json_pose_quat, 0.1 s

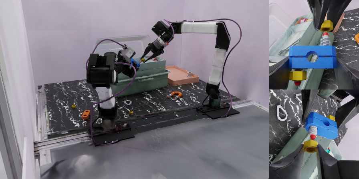R 223 28 265, -12 80 -58, 39 58 72, 22. L 232 92 240, 41 -90 16, -77 -43 -46, 70. Camera -919 553 583, 86 -35 -37, -38 -93 0
{"right": {"position": [0.223, 0.028, 0.265], "rotation": [0.142, -0.151, -0.877, -0.434], "gripper": 0.022}, "left": {"position": [0.232, 0.092, 0.240], "rotation": [0.247, 0.444, -0.471, 0.722], "gripper": 0.070}}

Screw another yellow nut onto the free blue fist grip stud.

{"right": {"position": [0.216, 0.038, 0.254], "rotation": [0.174, -0.145, -0.873, -0.433], "gripper": 0.000}, "left": {"gripper": 0.028}}
